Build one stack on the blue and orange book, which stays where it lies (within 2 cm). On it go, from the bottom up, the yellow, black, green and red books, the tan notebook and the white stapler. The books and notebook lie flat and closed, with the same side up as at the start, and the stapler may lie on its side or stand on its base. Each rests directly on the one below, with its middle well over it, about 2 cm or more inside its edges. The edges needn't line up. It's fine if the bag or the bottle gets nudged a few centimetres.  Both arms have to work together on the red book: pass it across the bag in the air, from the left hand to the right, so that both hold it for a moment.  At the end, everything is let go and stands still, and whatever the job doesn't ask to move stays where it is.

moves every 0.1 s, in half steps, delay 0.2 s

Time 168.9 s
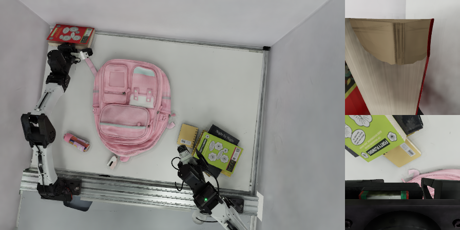C587 R520759221487583555412516455066 L378787357508542590495591458019

R428458541500508560500 L506418471
R434460537501508556500 L522404473512506497490
R438460536501508554500 L535386478519508495490
R440462538501508554500 L547370474525510493490
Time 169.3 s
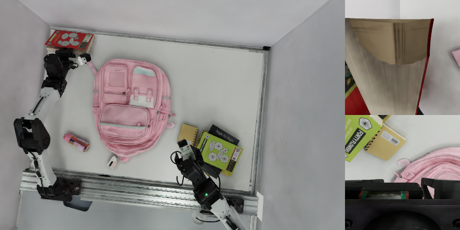C587 R513758225470579553408491462066 L378783348508549587494587451019

R442466537498508552500 L554350477531512491490
R452470530501504541500 L551354496535510490490
R460476522502502531500 L547358514537510492490
R462476521501502533500 L551348513541510491490
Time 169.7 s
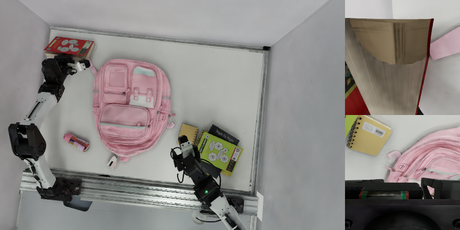C587 R509756229461575554409476467066 L379781340510553584493585447019

R468480519502502529500 L541364513539508491490
R463480523499502534500 L549348499539510491490
R468484519500502529500 L547348512541508491490
R471486516501500525500 L543352519543508490490
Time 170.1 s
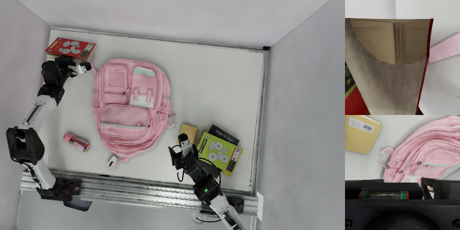C587 R506754230455571554411467469066 L382777337513553584492585448019

R477486513503498518500 L535362528541506491490
R479486512502498516500 L530376527539504491490
R471484516501500525500 L542366509540508489490
R465482522500504535500 L559350489542512488490
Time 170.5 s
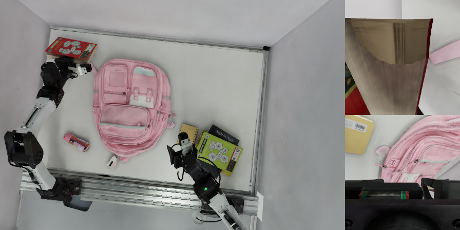C587 R505754231453569554412463471066 L385773336515551585491586450019

R469484521500502531500 L558348492544512488490
R475484515503502524500 L553342510546510487490
R480482512502500516500 L542350530548506486490
R475480515502500522500 L544352515546508487490
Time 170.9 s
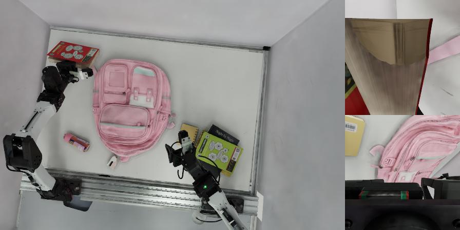C587 R502754233448566554415454474066 L389771330519551584490586450019

R477484513502500520500 L541364511542506488490
R470482519500502529500 L557364488544512488490
R475484515501502525500 L556360499546510487490
R472482518500504529500 L568362483548514485490
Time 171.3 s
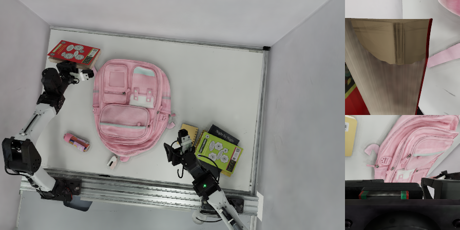C587 R501753234445563555417450475066 L390769328520550585490587451019

R475482515503502524500 L556364501548510485490
R472480518502502529500 L565366486547514483490
R476480517503502524500 L555366497548512485490
R471480521500502531500 L565366482549514482490
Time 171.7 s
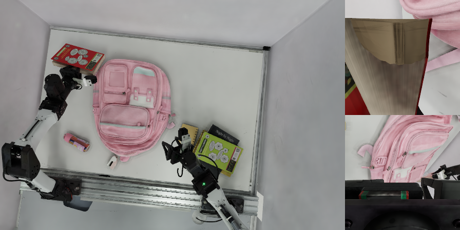C587 R499753235442560555421443479066 L395767323524547585489588454019

R476480517501502527500 L557368496547510483490
R472478518500502531500 L566368483549514482490
R468476519502504535500 L576366474550516480490
R472474518502502531500 L562370483549512482490
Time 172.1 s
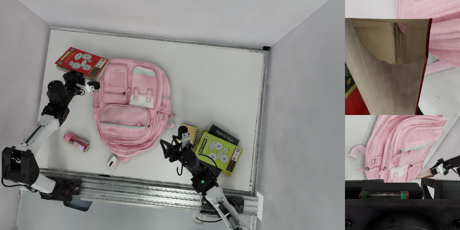C587 R496753237438555556426435482066 L401765316529544585489590457019

R477478515503502524500 L555370495546510481490
R473474516503502526500 L559366494548512480490
R468472519503502532500 L564370478550514478490
R462476521501504539500 L579376455550518478490
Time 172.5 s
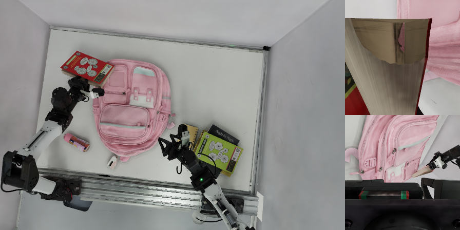C587 R494753239435550557432428485066 L406764311534541585488591460019

R469478515501502533500 L573376471548514478490
R474472510503500526500 L558370492546510479490
R472464512504500528500 L556368491547510476490
R465464516503502534500 L561372474547512476490
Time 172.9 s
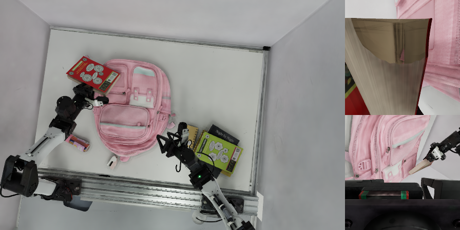C587 R492753242432544559440420491066 L414764302541537583487593465019

R462468519503502539500 L576376452549516476490
R465472514503500534500 L571378463545514477490
R463468510504500536500 L571374463547514474490
R462462511505502538500 L565372465548512472490
